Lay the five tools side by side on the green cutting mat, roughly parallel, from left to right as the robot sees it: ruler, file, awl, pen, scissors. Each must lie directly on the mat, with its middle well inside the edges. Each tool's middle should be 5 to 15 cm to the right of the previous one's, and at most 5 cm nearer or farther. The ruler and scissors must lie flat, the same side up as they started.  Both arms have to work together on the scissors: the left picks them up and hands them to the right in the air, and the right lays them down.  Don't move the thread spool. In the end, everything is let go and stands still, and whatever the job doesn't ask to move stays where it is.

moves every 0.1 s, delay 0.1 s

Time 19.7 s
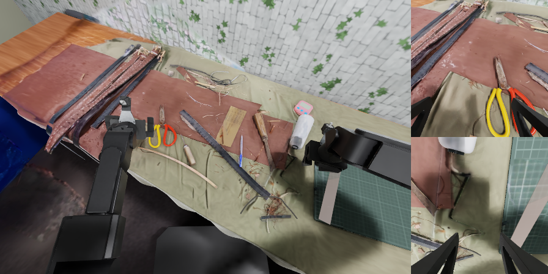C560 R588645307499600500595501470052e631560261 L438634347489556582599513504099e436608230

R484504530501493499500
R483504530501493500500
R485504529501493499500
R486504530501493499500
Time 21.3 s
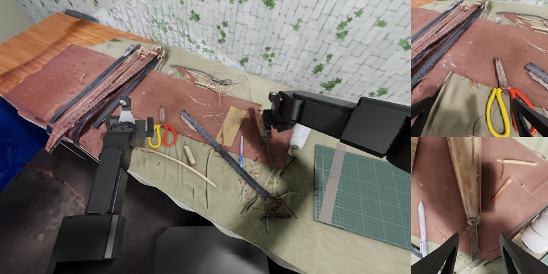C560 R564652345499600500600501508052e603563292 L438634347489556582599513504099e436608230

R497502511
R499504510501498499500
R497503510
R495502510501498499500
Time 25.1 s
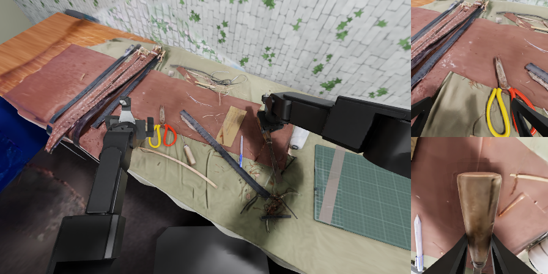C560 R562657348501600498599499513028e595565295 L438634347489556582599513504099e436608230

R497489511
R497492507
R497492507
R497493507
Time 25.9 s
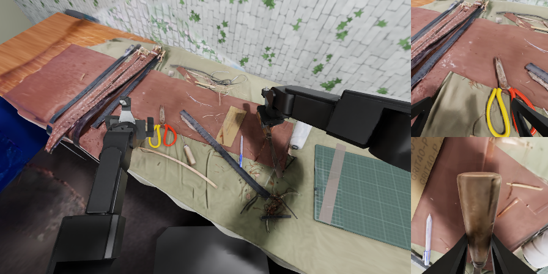C560 R561653351500600500599500514028e596562296 L438634347489556582599513504099e436608230

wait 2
R509494495500502500490
R519487489500503500490
R528486485499504500490
R531491482499505500490
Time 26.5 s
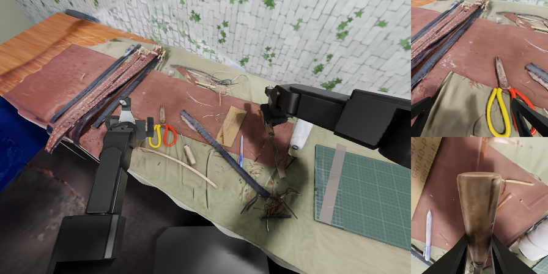C560 R565649349500600501599500511028e601561294 L438634347489556582599513504099e436608230

R526496481499505501490
R522498479499505501490
R525503476498506500490
R526505475498506501490
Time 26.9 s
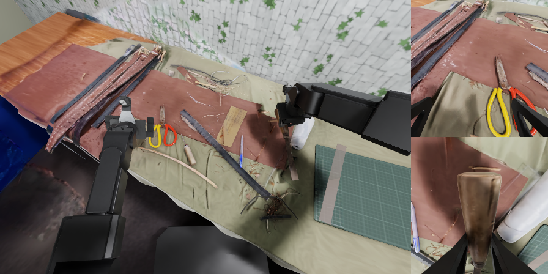C560 R576645345501600502600499503028e611558288 L438634347489556582599513504099e436608230

R528506476498507501490
R528505477498507500490
R528506477498507500490
R527506477498507501490
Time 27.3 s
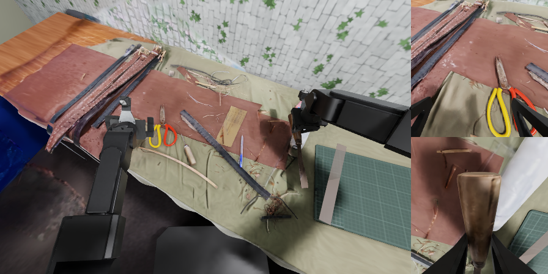C560 R587645339500600502600500494028e619557281 L438634347489556582599513504099e436608230

R529506476498507500490
R530506476498507500490
R528506476498507500490
R529506476498507500490
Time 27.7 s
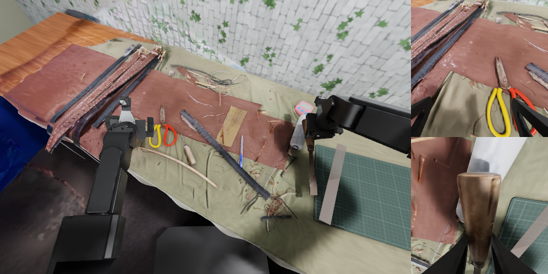C560 R598645333500600502599500485028e626555275 L438634347489556582599513504099e436608230

R528505477499507500490
R530505477499507500490
R529505476498507500490
R530505476498507500490
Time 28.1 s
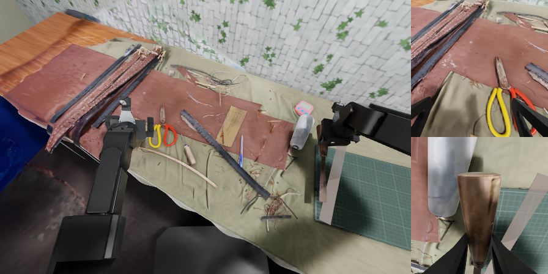C560 R608646326500600502597500475028e631553268 L438634347489556582599513504099e436608230

R529505476498507500490
R530505476498507500490
R530505476498507500490
R532505477498507499490
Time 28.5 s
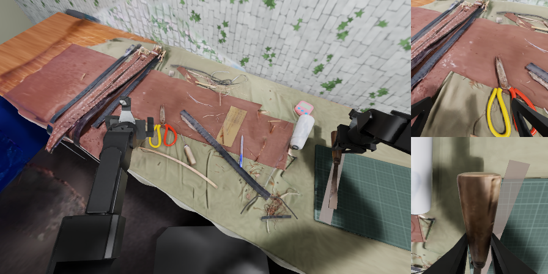C560 R618646320499600502594501467028e636550262 L438634347489556582599513504099e436608230

R533505476498508499490
R535505476498508499490
R537507475498508499490
R537508475498509499490
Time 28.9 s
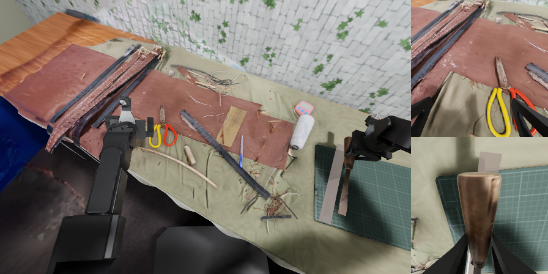C560 R627646314499600502592502460028e639548257 L438634347489556582599513504099e436608230

R536513476497509498490
R534516477497508498490
R525523482498506499490
R517526485498504499490
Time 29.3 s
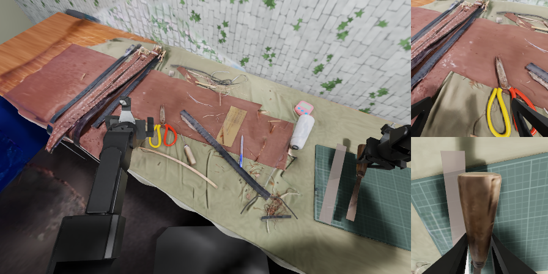C560 R638650309499600502588502452028e640548254 L438634347489556582599513504099e436608230

R511525488498503499490
R502523491498502500490
R503519491498502500490
R505517491
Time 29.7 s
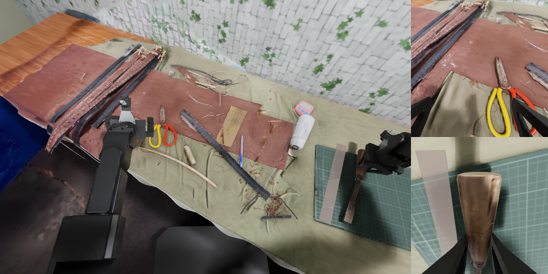C560 R640656308500600502587501450028e638552254 L438634347489556582599513504099e436608230

R507515490497502499490
R505514490497501499490
R504514490
R504514490
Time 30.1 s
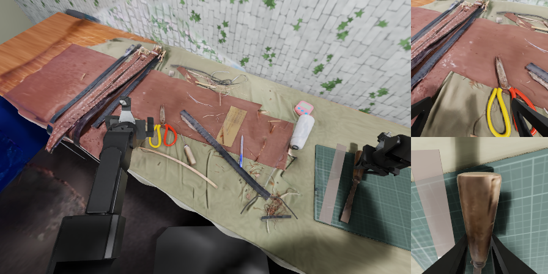C560 R641660308499600502586502450028e637554256 L438634347489556582599513504099e436608230

R505514490
R505512489
R505509489
R506507489
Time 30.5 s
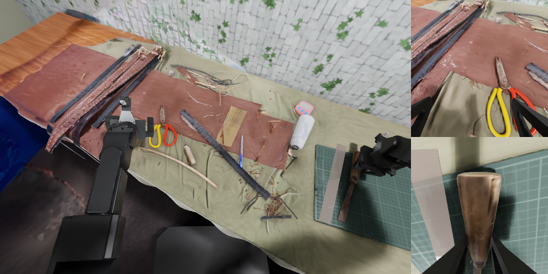C560 R640662309499600502586502449028e636556256 L438634347489556582599513504099e436608230

R506507489
R506507489498500499524
R505507489498500499524
R504505491498501499520
R502503495
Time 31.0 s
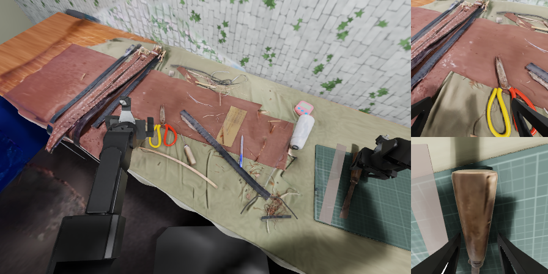C560 R641663307499600501586501449048e636556256 L438634347489556582599513504099e436608230

R501502497
R500502497
R500502498
hold
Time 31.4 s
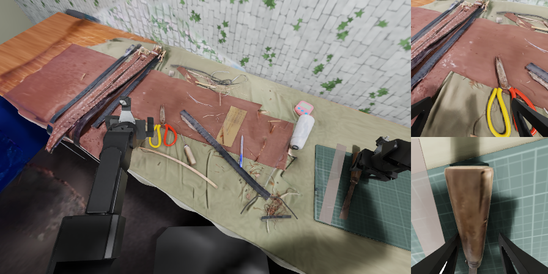C560 R642663306500600500586501449049e636556256 L438634347489556582599513504099e436608230

hold
hold
hold
R499500500500500500460
R499500500500500500460
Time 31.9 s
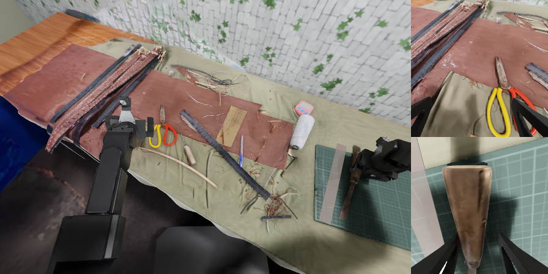C560 R642663306500600500586500449042e636556256 L438634347489556582599513504099e436608230

R499500500500500500465
R499500501500500500474
R499500501500500500474
R499500501500500500474
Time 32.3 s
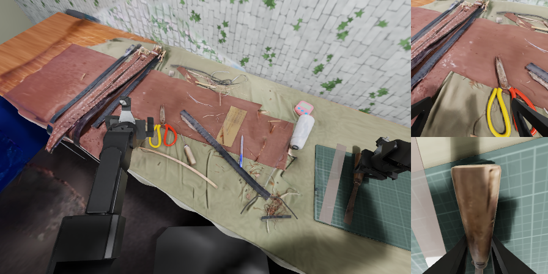C560 R642663306500600500586500449027e636556256 L438634347489556582599513504099e436608230

R502497499
R505494498
R506495497
R509497496
R511498495
R510499496
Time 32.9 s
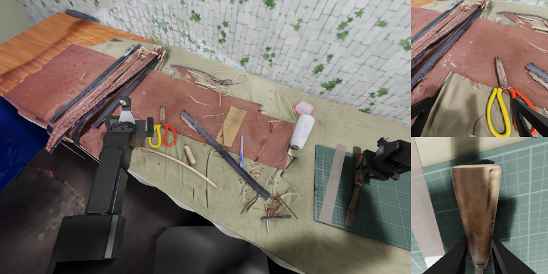C560 R642663305500600500586501449027e636556255 L438634347489556582599513504099e436608230

R511501496
R510503497
R508502497
R507501497
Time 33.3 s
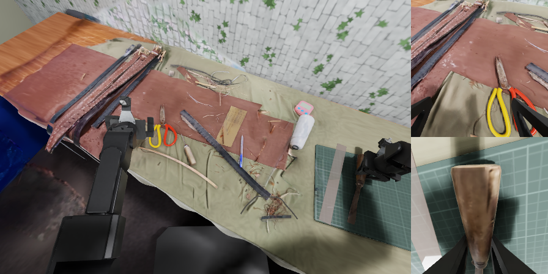C560 R643663304499600500587501450027e636556255 L438634347489556582599513504099e436608230

R507501497500501499528
R507501497500501499528
R507501497500501499525
R505500498500501500506
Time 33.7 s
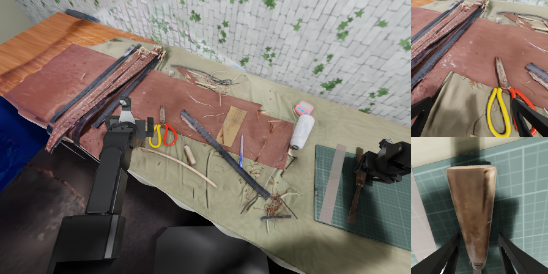C560 R644664304500600500586500449050e636556255 L438634347489556582599513504099e436608230

R503500499
hold
hold
hold
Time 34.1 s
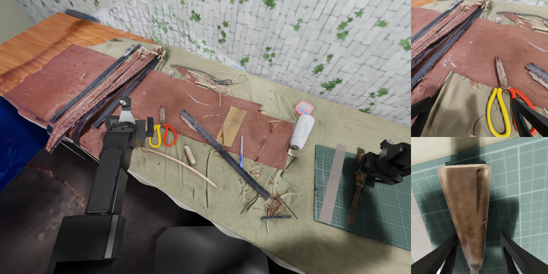C560 R645664303500600500586500449053e637555255 L438634347489556582599513504099e436608230

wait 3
R493483502
R486467503500498500500
R467456509503494500500
R453457513504493500500
R443470515504491503500
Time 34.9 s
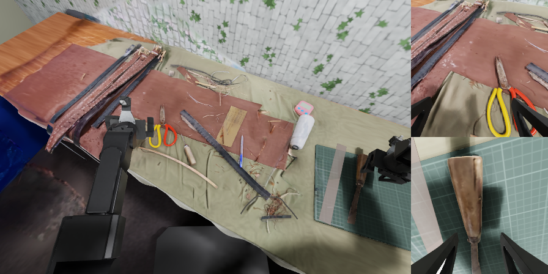C560 R643653301505600498585495448053e640549251 L438634347489556582599513504099e436608230

R448479517505491504500
R460485515505492501491
R463488514504492500491
R461491515504492500495
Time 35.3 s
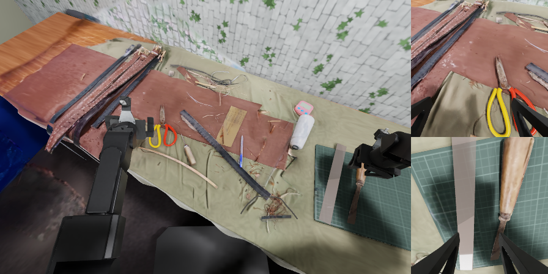C560 R627647303503600501589498455047e641546251 L438634347489556582599513504099e436608230

R457495514504492501500
R456497512504491501500
R459497512504491500500
R460497512505492500500
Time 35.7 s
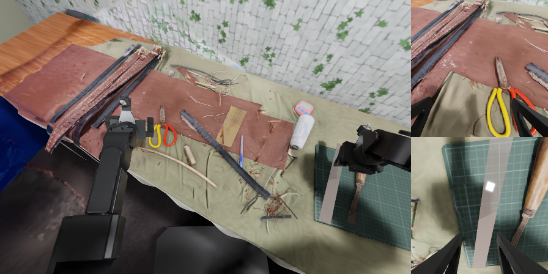C560 R615646306504600504592498462044e639549253 L438634347489556582599513504099e436608230

R459498512505492501500
R459498510504491501500
R461497511504492500500
R461496512505492500500
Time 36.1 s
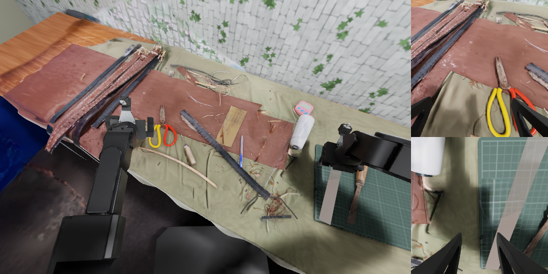C560 R602647307504600508595498469044e636554257 L438634347489556582599513504099e436608230

R459497513505491501500
R459497511504492501500
R461497512504492500500
R460496512505492501500
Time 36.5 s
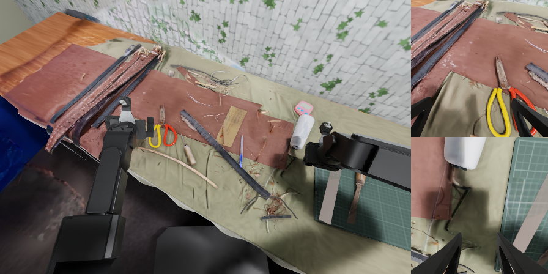C560 R590648309504599512597498477044e631559262 L438634347489556582599513504099e436608230

R461496511505492501500
R462496510505492501500
R462496511505492501500
R461496512505492501500
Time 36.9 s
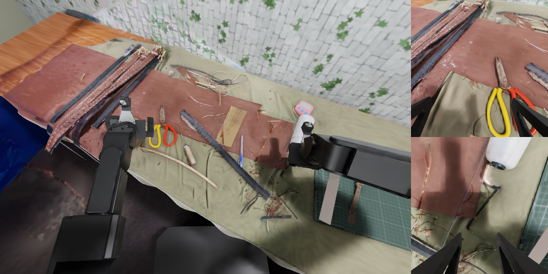C560 R577649311503599516599499485044e626564267 L438634347489556582599513504099e436608230

R461496512505492500500
R461496511505493500500
R461496511504493501500
R462496511505492501500
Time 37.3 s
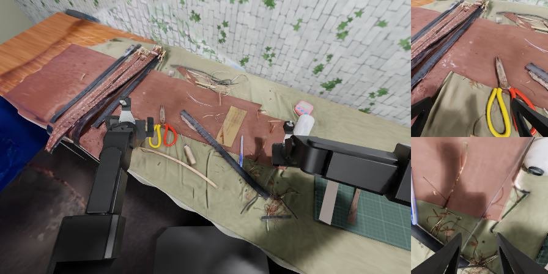C560 R562650313502598519600500494044e617569273 L438634347489556582599513504099e436608230

R465496512505492500500
R465497511504493500500
R466497513505494500500
R467497513505494500500
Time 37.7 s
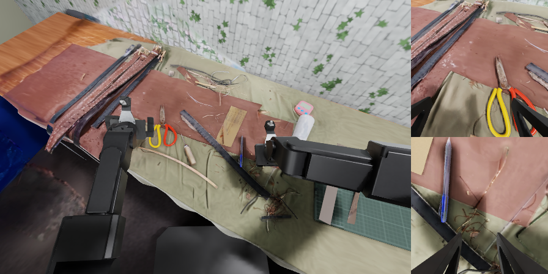C560 R550650314499597523600500502044e610572278 L438634347489556582599513504099e436608230

R468498512505493500500
R468497513505493500500
R468497513505494500500
R467497513505494500500
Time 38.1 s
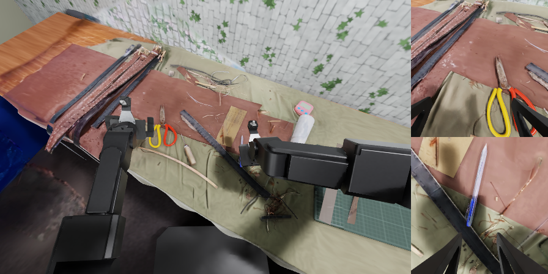C560 R537651316496596526599501510044e600576283 L438634347489556582599513504099e436608230

R467498512505494500500
R468497513505494500500
R468497513505494500500
R468497514506493500500
